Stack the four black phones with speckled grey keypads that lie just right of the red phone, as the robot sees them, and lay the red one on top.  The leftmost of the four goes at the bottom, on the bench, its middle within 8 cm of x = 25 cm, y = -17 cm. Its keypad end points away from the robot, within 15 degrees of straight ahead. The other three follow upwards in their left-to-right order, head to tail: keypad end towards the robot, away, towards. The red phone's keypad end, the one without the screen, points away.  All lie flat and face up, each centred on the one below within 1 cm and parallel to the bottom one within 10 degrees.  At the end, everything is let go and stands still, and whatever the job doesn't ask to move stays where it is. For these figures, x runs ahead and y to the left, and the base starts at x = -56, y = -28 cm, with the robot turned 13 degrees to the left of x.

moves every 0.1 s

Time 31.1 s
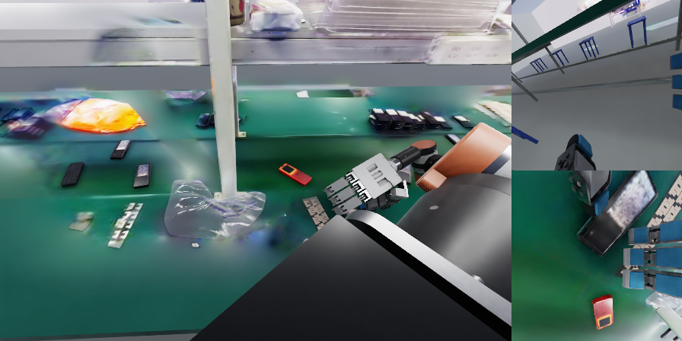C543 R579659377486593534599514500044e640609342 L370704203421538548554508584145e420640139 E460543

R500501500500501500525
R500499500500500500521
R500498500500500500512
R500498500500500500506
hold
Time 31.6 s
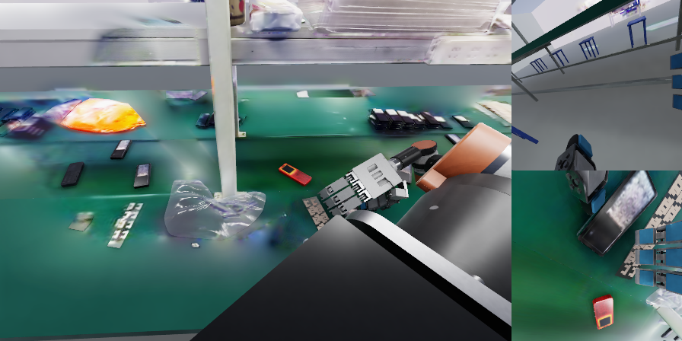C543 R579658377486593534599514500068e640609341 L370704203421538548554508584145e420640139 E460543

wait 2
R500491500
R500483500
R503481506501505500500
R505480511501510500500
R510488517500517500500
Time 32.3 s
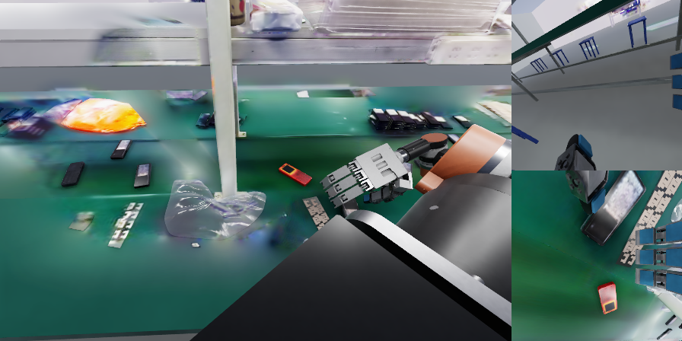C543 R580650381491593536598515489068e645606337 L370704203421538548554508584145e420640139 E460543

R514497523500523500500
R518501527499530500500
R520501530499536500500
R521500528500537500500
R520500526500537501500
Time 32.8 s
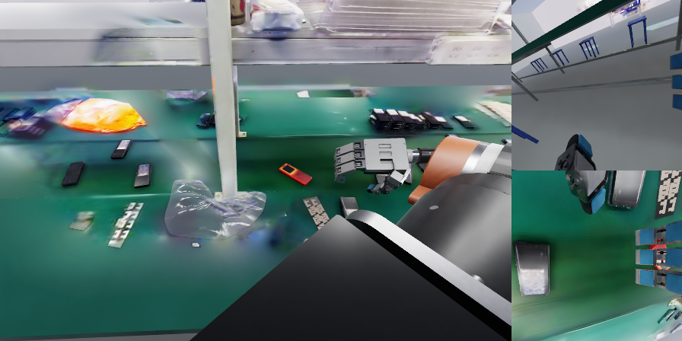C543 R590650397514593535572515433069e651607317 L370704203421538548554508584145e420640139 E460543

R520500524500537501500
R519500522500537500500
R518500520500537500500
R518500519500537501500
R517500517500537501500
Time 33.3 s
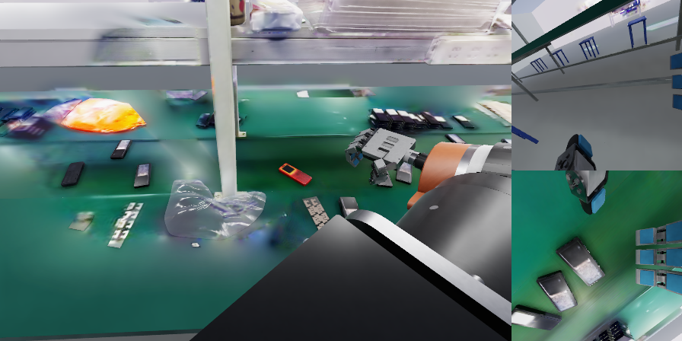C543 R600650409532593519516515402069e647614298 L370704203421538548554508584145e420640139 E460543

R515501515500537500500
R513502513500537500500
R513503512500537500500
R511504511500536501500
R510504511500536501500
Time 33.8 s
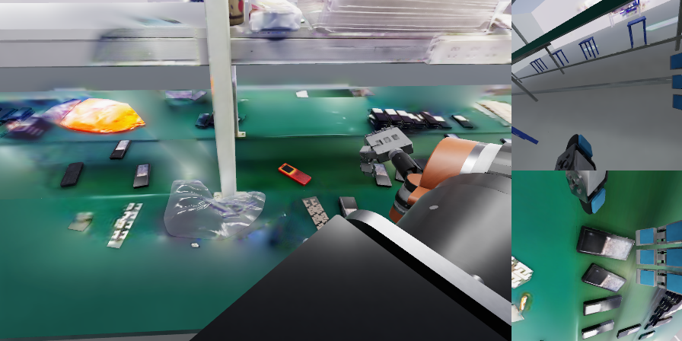C543 R611652417536593490441515421069e637622309 L370704203421538548554508584145e420640139 E460543

R510504510500537501500e449536549
R508503510501537501500e443529552
R510502509501537500500
R510502508501537501500
R508501506501533501500
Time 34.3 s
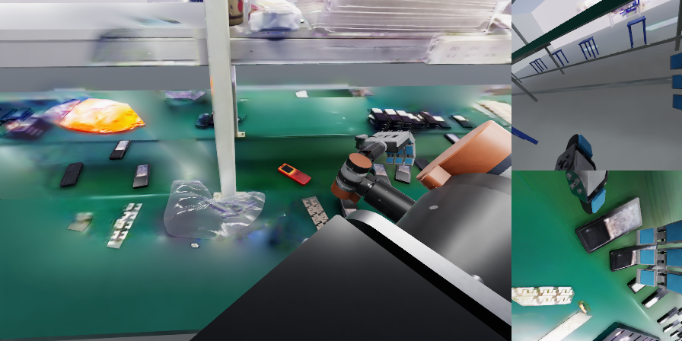C543 R617654420523593471405515474069e609635332 L370704203421538548554508584145e420640139 E460543

R507500504500529501500
R506500503500522501500
R504499503500515501500
R502499501500507500500
hold
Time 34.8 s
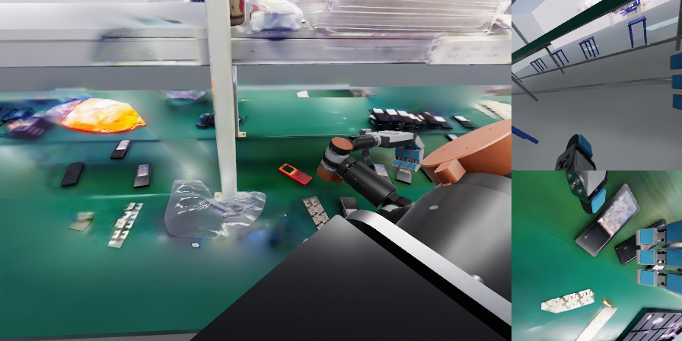C543 R620654421510593465401514509070e595632346 L370704203421538548554508584145e420640139 E460543

hold
hold
R499508500500501500500
R497515501500502500500
R498514500
R500512500
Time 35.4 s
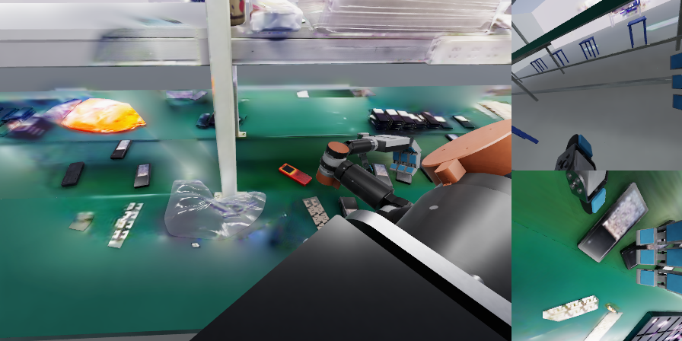C543 R619659422510593465402514510070e593632346 L370704203421538548554508584145e420640139 E460543

R500509500
R500505500
R501503499500500500489
R503503499500500500489
R502502500500500500476
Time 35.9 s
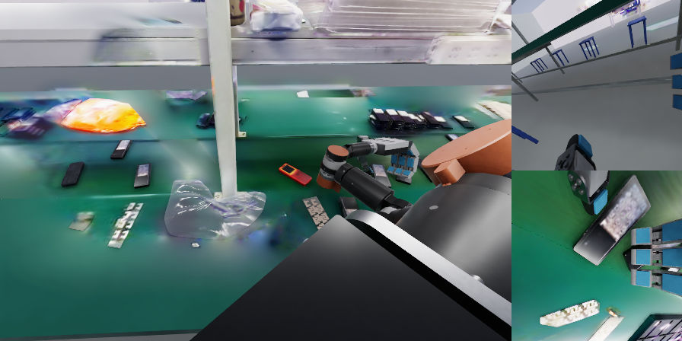C543 R620662421510593465402514510049e593633345 L370704203421538548554508584145e420640139 E460543

R501501500500500500479
hold
hold
R500493500
R500487500
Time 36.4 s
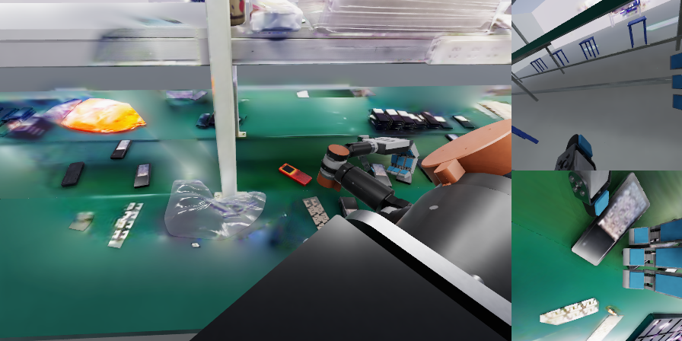C543 R620661421510593465402514510039e594633345 L370704203421538548554508584145e420640139 E460543

R496480496
R492475492
R490478491500499500500
R489482491
R493491495
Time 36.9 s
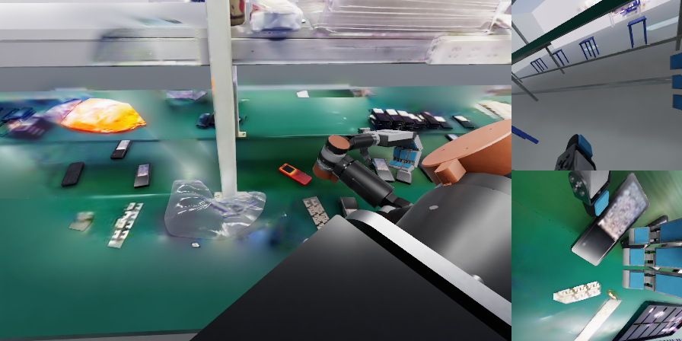C543 R616650417510593464402514510039e593632346 L370704203421538548554508584145e420640139 E460543

R498498499
hold
hold
R494499494500499500500
R488499488
R480498480500498500500
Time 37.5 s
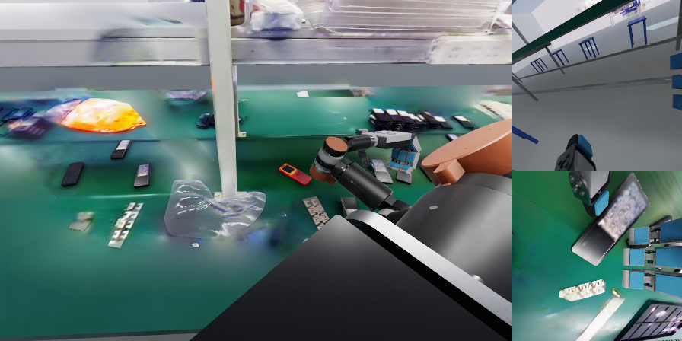C543 R612649413510593465401514509039e591634344 L370704203421538548554508584145e420640139 E460543

R474497473500497500500
R468498466500496500500
R463497462500496500500
R462497461500496500500
R462497461500496500500
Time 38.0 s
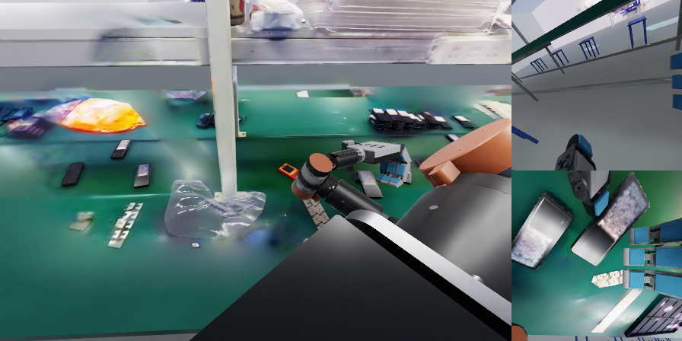C543 R594647394513593466401515502039e584637334 L370704203421538548554508584145e420640139 E460543

R466498465500496500500
R469498470500497500500
R478498478500498500500
R484498485e484503482
R492499492e489502486
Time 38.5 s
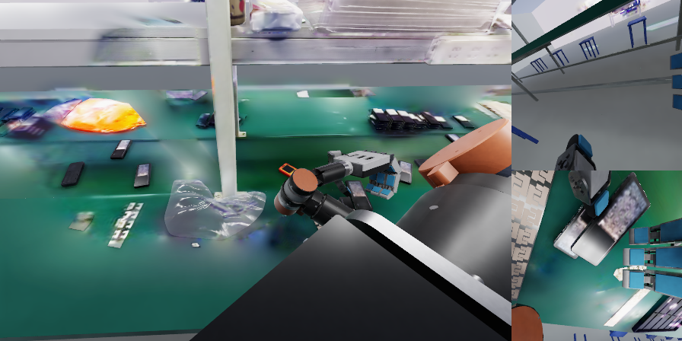C543 R582646382515593467401515498039e576639326 L370704203421538548554508584145e421640139 E460543

R498501497
hold
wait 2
R495504492500501501500
R491507484500502501500
R492513485499502500500
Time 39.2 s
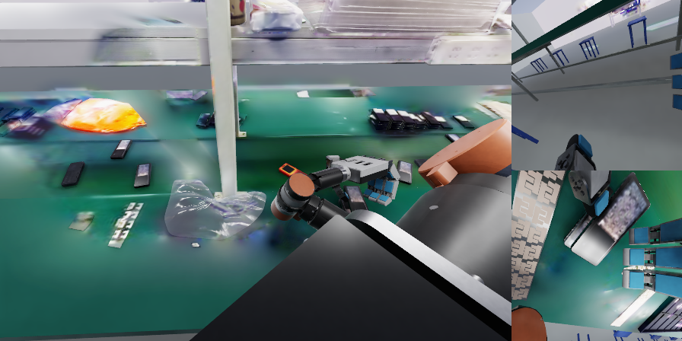C543 R579649377513593466401514500039e573639322 L370704203421538548554508584145e420640139 E460543

R493517488499502500500
R496515493
R499513498e498501488
R501509500e498501490
R500506499
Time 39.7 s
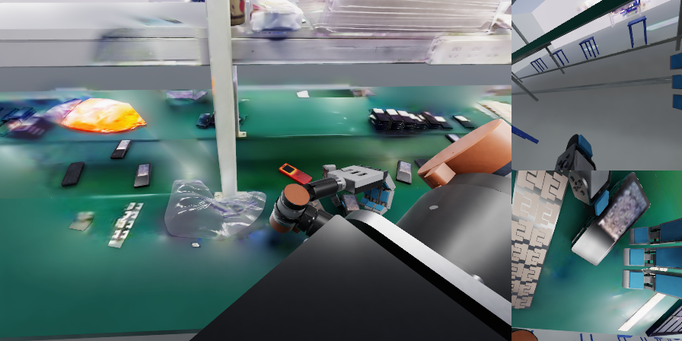C543 R578655375513593465401514502039e572640317 L370704203421538548554508584145e421640139 E460543

R500502500500500500526
R500501500500500500526
R500499500500500500521
R500498500500500500512
R500499500500500500506
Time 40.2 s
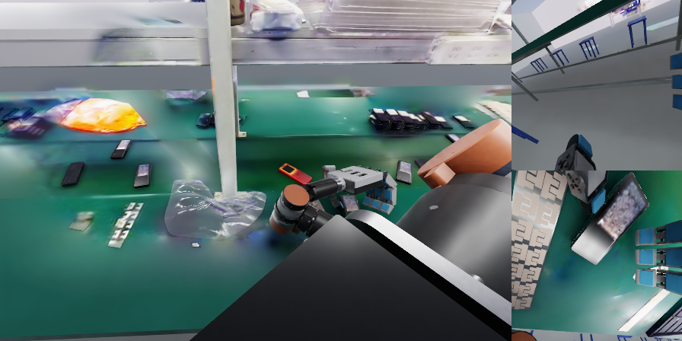C543 R578656375513593465401514502068e572640317 L370704203421538548554508584145e421640139 E460543

hold
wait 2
R500491500
R500483500501500500500
R506483506502502500500
R513484510
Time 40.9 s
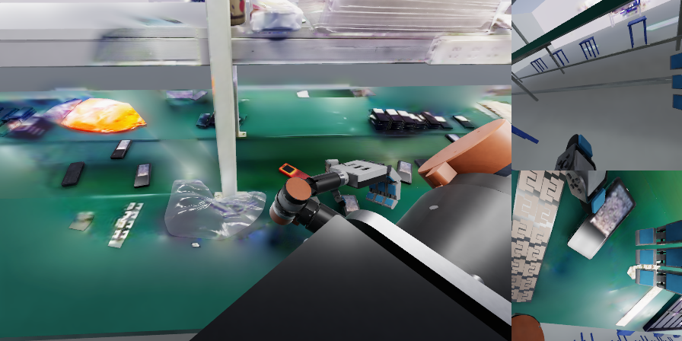C543 R580649376513593466401514503068e573639321 L370704203421538548554508584145e421640139 E460543

R525491518500504500500
R534498525500506500500
R543499532500508500500
R550499537500509500500
R553499538500509500500e519495525
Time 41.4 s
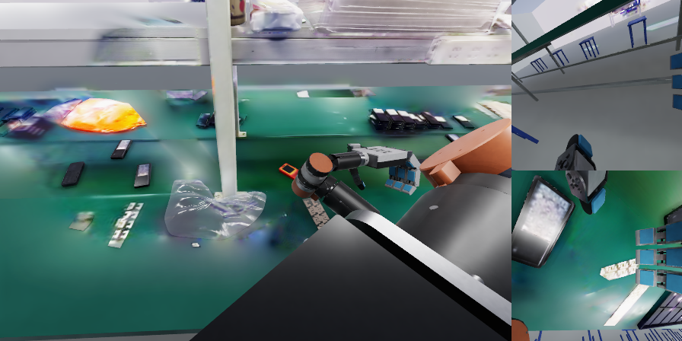C543 R602648392508593464402514515068e582638333 L370704203421538548554508584145e420640139 E460543

R553499537500509500500e519493526
R552503536500509500500
R552506538500509500500
R552509537500509500500
R553510537500509500500
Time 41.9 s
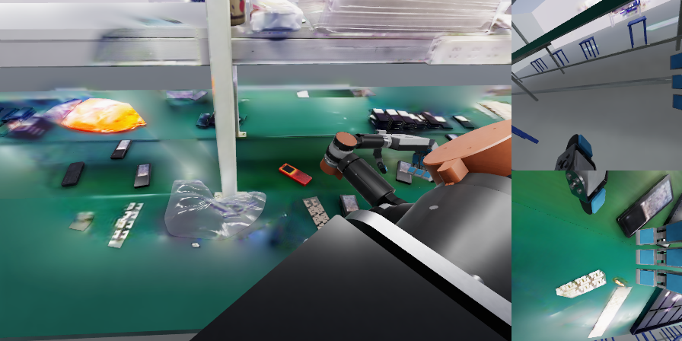C543 R630652413502593464406514531069e591632348 L370704203421538548554508584145e420640139 E460543

R547508533500508500500
R541506528500507500500
R530503521500505500500
R521500514500504500500
R510500507
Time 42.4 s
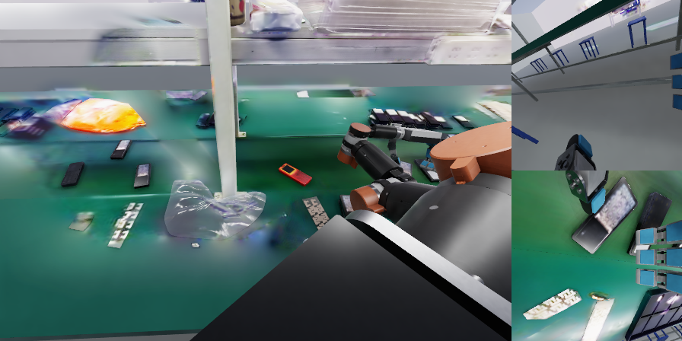C543 R646654425499593464410514540069e595623360 L370704203421538548554508584145e420640139 E460543

R503499501
hold
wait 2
R494508496499499500500
R488516492
R492515494
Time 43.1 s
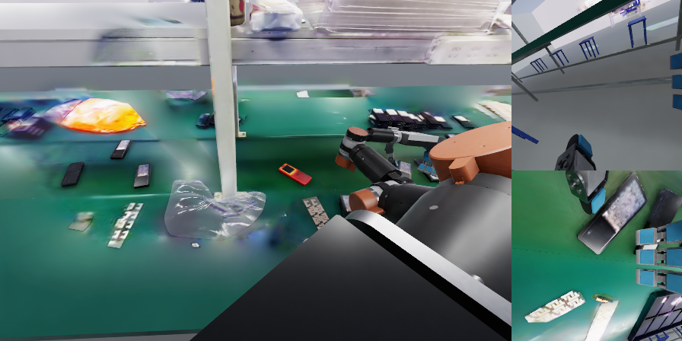C543 R644658424499593463409515540069e594624358 L370704203421538548554508584145e420640139 E460543

R498512498
R500508500
R500506500
R502504499500500501489
R504502498500500501489
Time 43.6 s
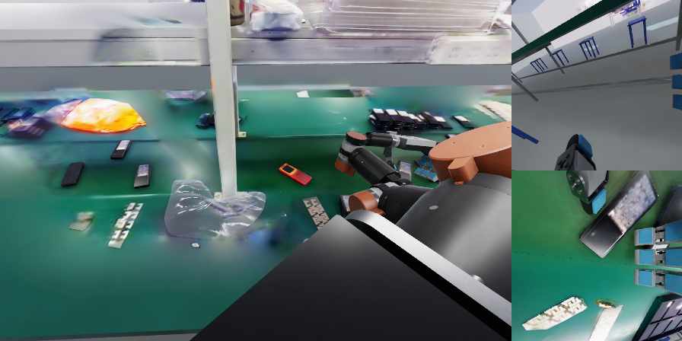C543 R644662423498593463409514540065e594625358 L370704203421538548554508584145e420640139 E460543

R503501498500500500476
R501501499500500500480
hold
hold
R500494500
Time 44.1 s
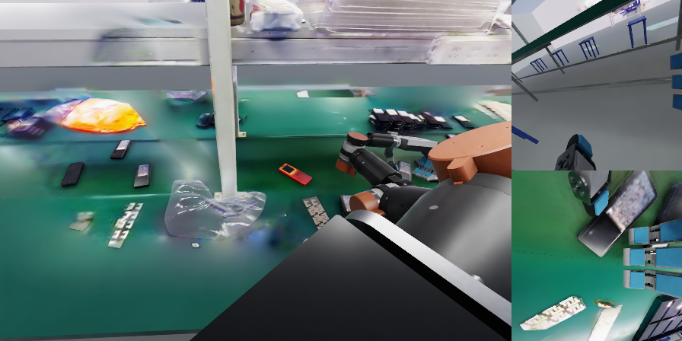C543 R645661423498593463409514540040e595626357 L370704203421538548554508584145e420640139 E460543

R500487500
R498478500500497500500
R496471500500494500500
R495475500500492500500
R495481500501491500500
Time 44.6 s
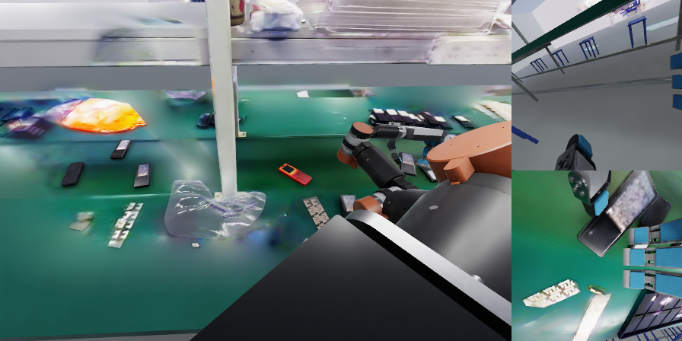C543 R643650422502593463406514531040e597627355 L370704203421538548554508584145e420640139 E460543

R497490500501495500500
R499498500
hold
hold
R496499502500494499500
R492499505500488499500
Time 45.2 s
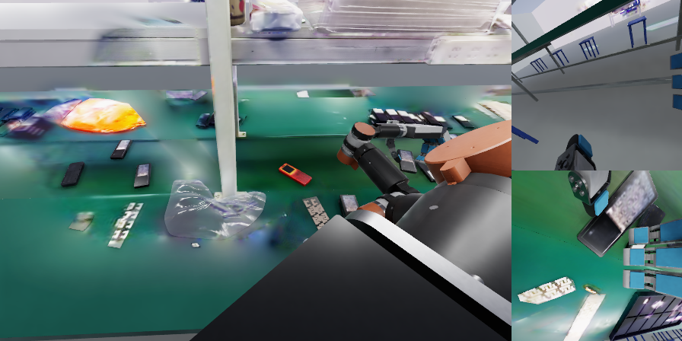C543 R641648423506593463404514522040e600629351 L370704203421538548554508584145e421640139 E460543

R487499507500480500500
R483499508500474500500
R479499507500468500500
R477498507500463500500
R477499504500462500500
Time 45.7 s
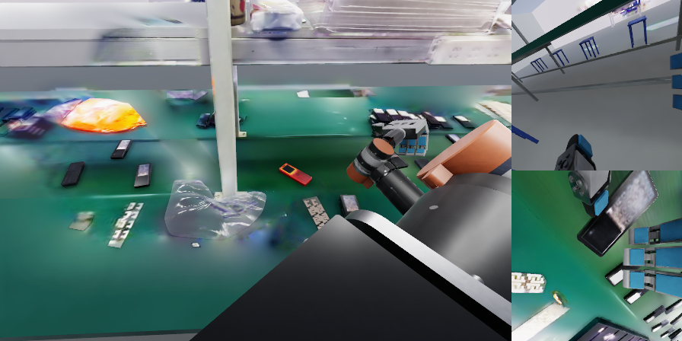C543 R630647428525593473408514464040e614633332 L370704203421538548554508584145e420640139 E460543

R477499501500463499500
R478498497500463499500e562474458
R478498495499463499500e564463461
R479498492499463498500
R479498490500463499500
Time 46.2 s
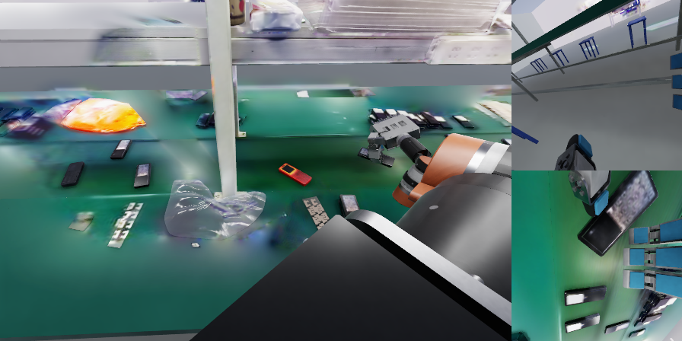C543 R617646427536593494449515415040e640621312 L370704203421538548554508584145e420640139 E460543

R479499486499463499500
R479499485499463500500
R478498483500464500500
R477497480500464499500
R477498477500464499500
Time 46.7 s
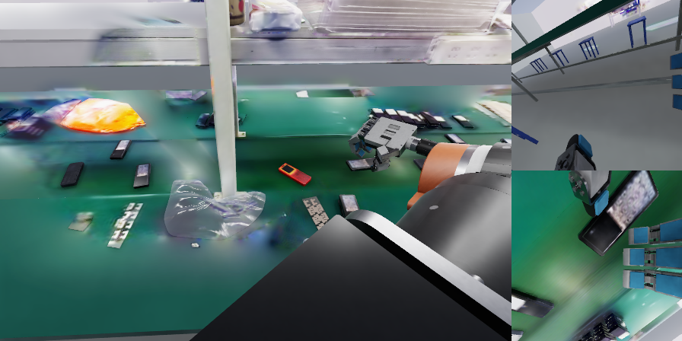C543 R602645417530593522525514404040e653604310 L370704203421538548554508584145e420640139 E460543

R477498476500464500500e507485526
R476497472500464500500e503488531
R475496471500465499500
R474497467500465499500
R474497465500465500500
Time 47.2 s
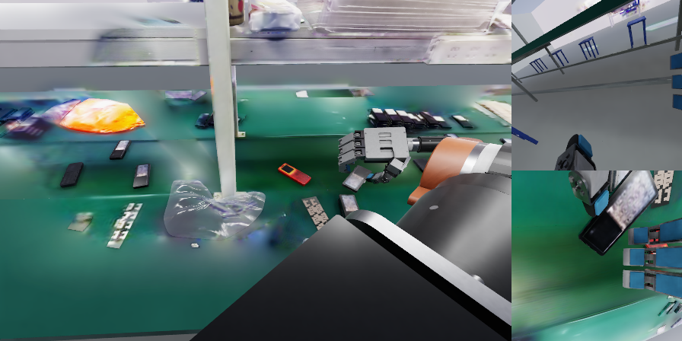C543 R587644399509593535581514442040e654597327 L370704203421538548554508584145e420640139 E460543

R475498462500466500500
R475497460500466500500
R477497463500470500500
R480498467501475500500
R485499475501481500500
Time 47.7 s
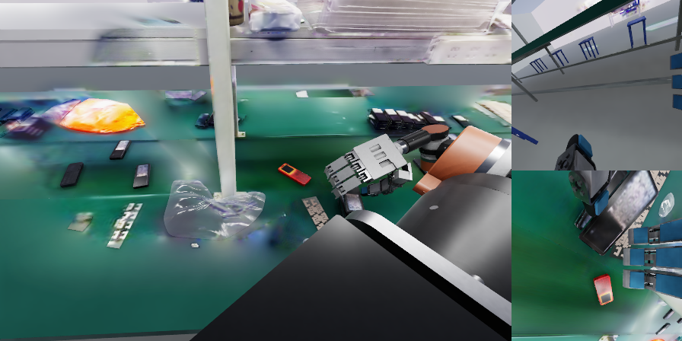C543 R576643380490593535599514491040e648597341 L370704203421538548554508584145e420640139 E460543

R489498482500487500500
R495499491500494500500
R499500498
hold
hold
R506504502
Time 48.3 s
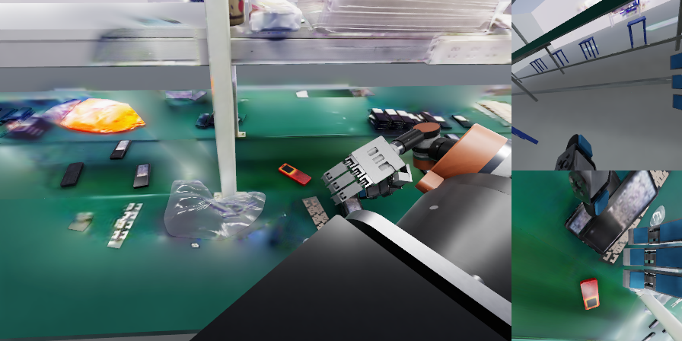C543 R574643375486593534599514503040e646598343 L370704203421538548554508584145e420640139 E460543

R513509503500502500500
R512515503
R510519501
R504516501
R501513500
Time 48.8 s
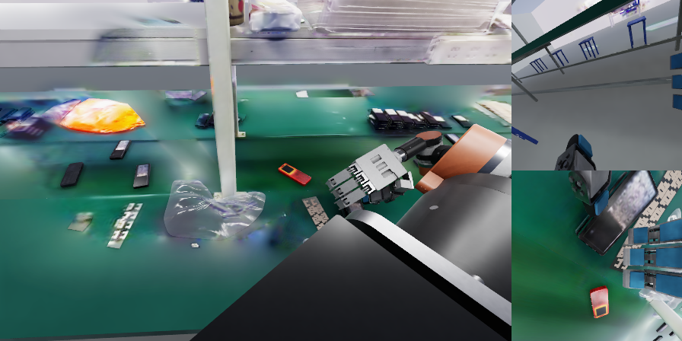C543 R579651377486593534599514501039e645600343 L370704203421538548554508584145e420640139 E460543

R500508500
R500505500
R500503500500500500524
R500501500500500500524
R500500499500500500521
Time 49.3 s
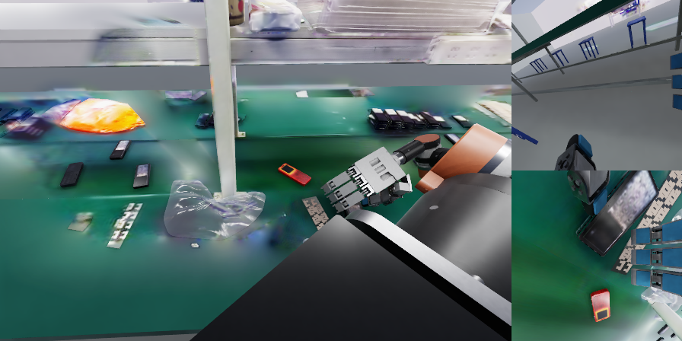C543 R579653377486593534599514501060e645601343 L370704203421538548554508584145e420640139 E460543

R500498500500500500513
R500498500500500500506
hold
hold
hold
R500491500
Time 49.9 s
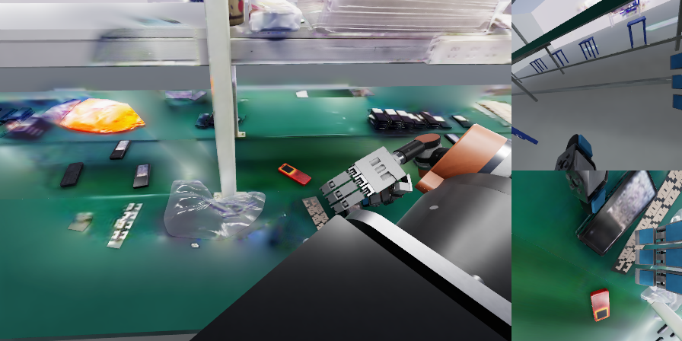C543 R579652376486593534599514501067e645601343 L370704203421538548554508584145e420640139 E460543

R500483500
R498483504500505500500
R495485508500510500500
R491491512500517500500
R488498516500523500500
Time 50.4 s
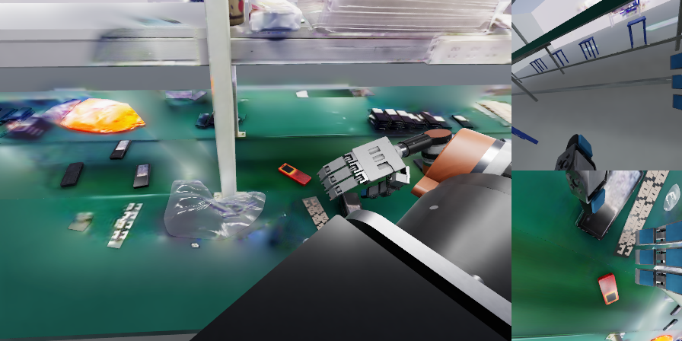C543 R575645382494593536597514480068e650598336 L370704203421538548554508584145e420640139 E460543

R485500520500530500500
R482500523500535500500
R482500522499535501500
R481500522500534501500
R479500523500536500500
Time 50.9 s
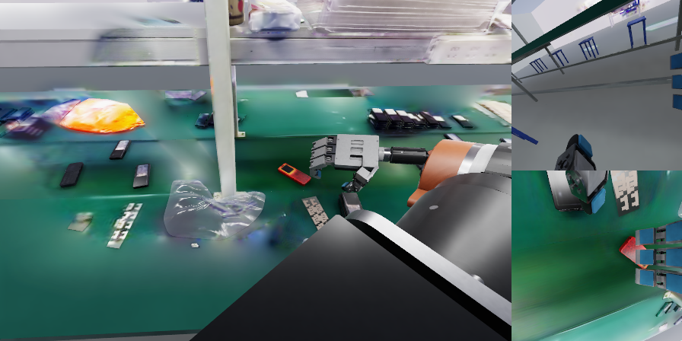C543 R566645394516593534569514429068e653604318 L370704203421538548554508584145e420640139 E460543

R478500521500535501500
R477504522500535501500
R475507522500535500500
R475509522501535500500
R473512523501536500500e439540547
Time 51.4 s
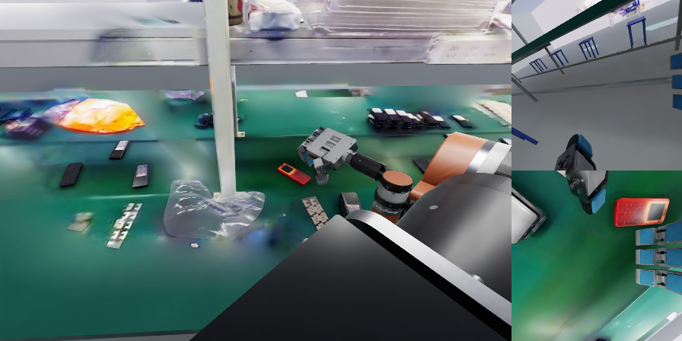C543 R555649408535593514501514401069e636618325 L370704203421538548554508584145e421640139 E460543

R469512523500537501500e413549540
R468510525500537501500e395546528
R468507521500531502500
R473503518501527501500
R481501514500520501500
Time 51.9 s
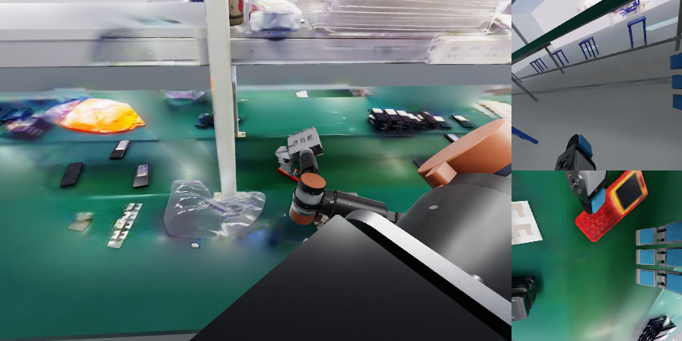C543 R543654419537593493446515417069e593635338 L370704203421538548554508584145e421640139 E460543

R485499510500513501500
R493499505500507500500
R497499501
hold
hold
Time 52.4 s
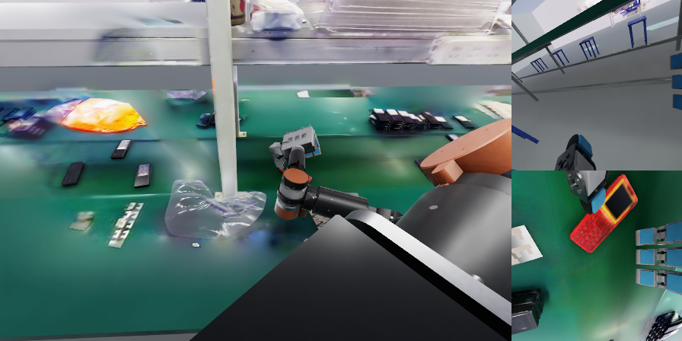C543 R540654422535593488437514424069e582634341 L370704203421538548554508584145e421640139 E460543

hold
R500507493501499500500
R501515486
R501516490
R500513497
R501508499
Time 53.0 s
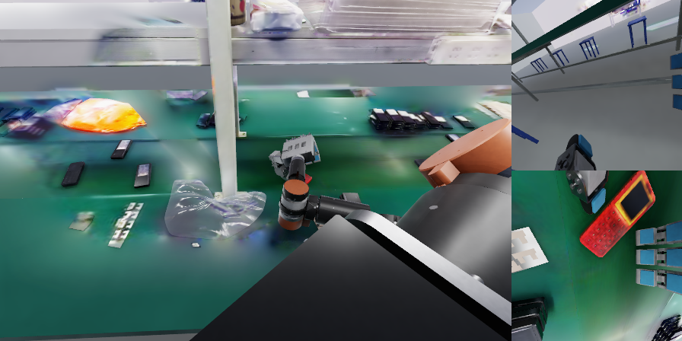C543 R540660418535593489437515423069e584635338 L370704203421538548554508584145e421640139 E460543

R501505500
R502504502500500500489
R503503503500500500489
R502502502500500500477
R501501501500500500480
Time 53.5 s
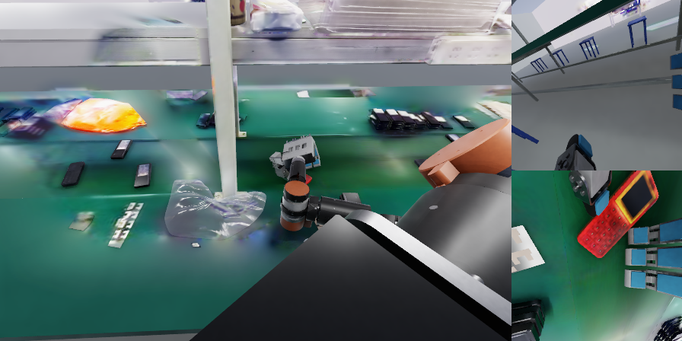C543 R540662419535593489438515423040e585635337 L370704203421538548554508584145e421640139 E460543

hold
hold
R501493500
R501487500
R502474503500497500500
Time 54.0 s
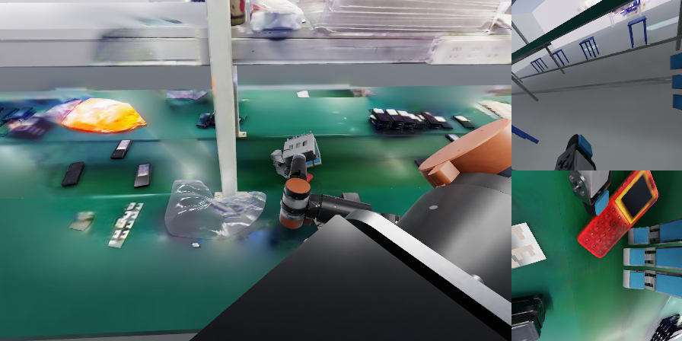C543 R541658419536593489438515423040e585635338 L370704203421538548554508584145e421640139 E460543

R505462506500494500500
R506467508500493501500
R507476508500493501500
R505487505501496501500
R502497501
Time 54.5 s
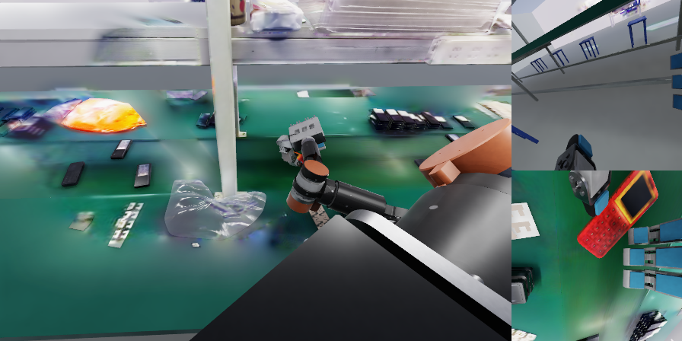C543 R543646422536593493446515417040e591633342 L370704203421538548554508584145e421640139 E460543

R500500500
hold
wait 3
R503499500499495499500
R506499500499489499500
R512498499500482500500
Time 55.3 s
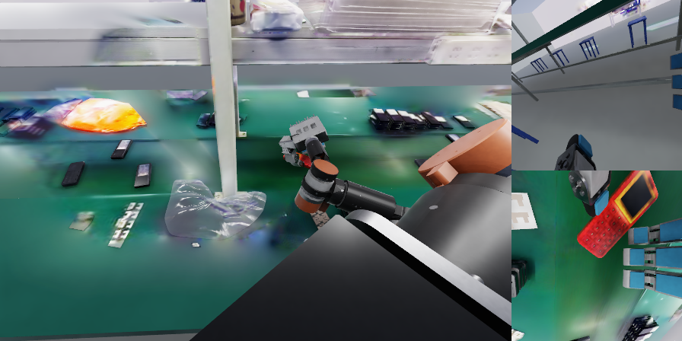C543 R545645422537593497458514410040e600631341 L370704203421538548554508584145e421640139 E460543

R516498498500475500500
R520498495500470499500
R522497492500466499500
R524497488500465499500
R525497485500466498500
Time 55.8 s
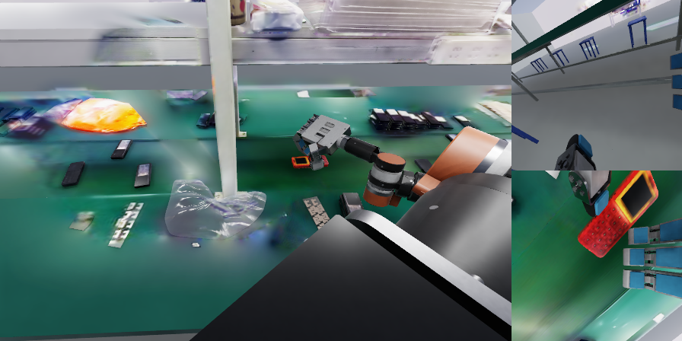C543 R553643417530593520519514403040e639614334 L370704203421538548554508584145e420640139 E460543

R524498482500467498500
R521497479500466499500
R521497475500467500500
R520497472500467500500e509482508
R518496469500467500500e503484515
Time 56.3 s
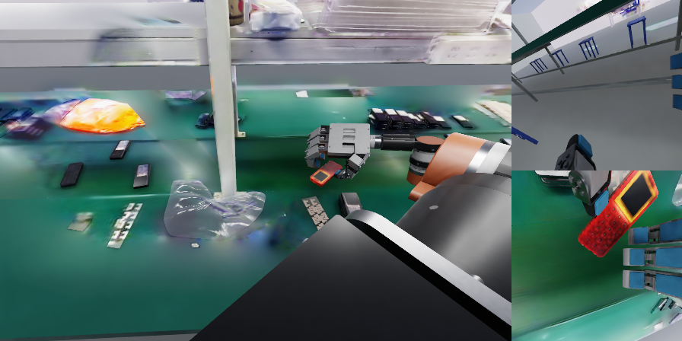C543 R562642404514593534571514431039e651601331 L370704203421538548554508584145e420640139 E460543

R517495467500467500500
R516496463500468499500
R515496462500469499500
R513497464500472500500
R511497467500476500500
